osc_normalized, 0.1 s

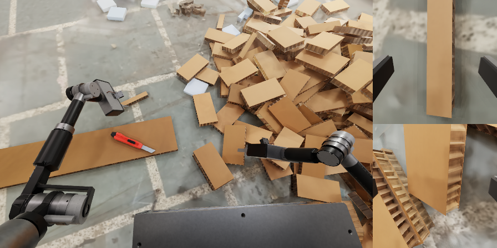R 392 -142 130, 28 33 -90, -9 -93 -37, 82. L 699 419 66, 43 -24 -87, -84 -45 -29, 62. Camera 230 137 822, 40 -4 -92, -5 -100 2

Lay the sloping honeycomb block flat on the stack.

[-0.014, 0.016, -0.013, 0.009, 0.002, -0.007, -1.00, 0.000, 0.000, 0.000, 0.000, 0.000, 0.000, -0.48]
